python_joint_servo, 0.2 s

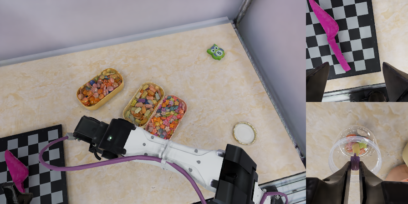R joints 55 127 112 -58 1 0, 271 79 74, 16 24 -96, 82 -57 -1, 13. L joints 25 51 59 -63 21 27, 200 349 197, 62 -11 -78, -16 -99 1, 85. Camera 152 0 740, 36 -10 -93, -24 -97 1
right.servo_j([0.959, 2.215, 1.955, -1.014, 0.016, -0.007])
right.gripper.move(0.013)
left.servo_j([0.435, 0.894, 1.026, -1.108, 0.365, 0.477])
left.gripper.move(0.085)

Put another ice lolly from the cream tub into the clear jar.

right.servo_j([0.959, 2.213, 1.908, -0.943, 0.019, -0.008])
right.gripper.move(0.000)
left.gripper.move(0.086)
